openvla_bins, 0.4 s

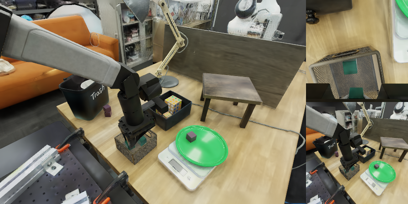R -81 140 529, 12 75 65, 56 50 -67, 22. Camera 473, 0 -81 -59

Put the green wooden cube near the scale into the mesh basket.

129 134 133 128 128 128 0
